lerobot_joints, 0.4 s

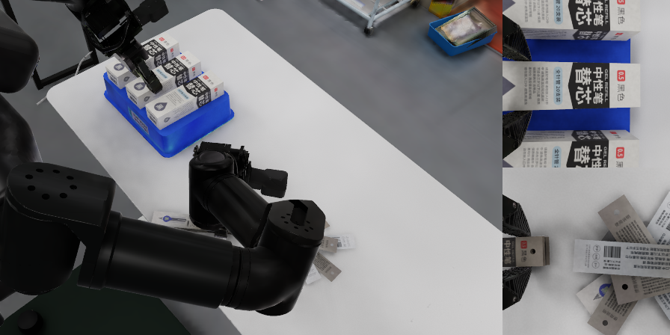R joints -68 -44 102 -117 -162 -39 -66, 350 -127 13, 0 1 -100, -78 -62 -1, 34. L joints -68 62 -78 -101 131 46 59, 454 261 98, 27 -1 -96, -4 -100 0, 55. Camera -43 -610 1064, 42 43 -80, 72 -69 1
{"right_j1.pos": -68.0, "right_j2.pos": -43.6, "right_j3.pos": 102.0, "right_j4.pos": -116.6, "right_j5.pos": -162.2, "right_j6.pos": -39.0, "right_j7.pos": -66.0, "right_grip.pos": 36, "left_j1.pos": -68.4, "left_j2.pos": 61.9, "left_j3.pos": -78.2, "left_j4.pos": -101.0, "left_j5.pos": 130.8, "left_j6.pos": 45.9, "left_j7.pos": 58.8, "left_grip.pos": 58}

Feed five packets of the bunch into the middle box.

{"right_j1.pos": -66.7, "right_j2.pos": -43.6, "right_j3.pos": 101.0, "right_j4.pos": -116.6, "right_j5.pos": -160.6, "right_j6.pos": -39.0, "right_j7.pos": -67.5, "right_grip.pos": 24, "left_j1.pos": -68.2, "left_j2.pos": 61.9, "left_j3.pos": -78.3, "left_j4.pos": -101.1, "left_j5.pos": 130.6, "left_j6.pos": 45.9, "left_j7.pos": 58.6, "left_grip.pos": 51}
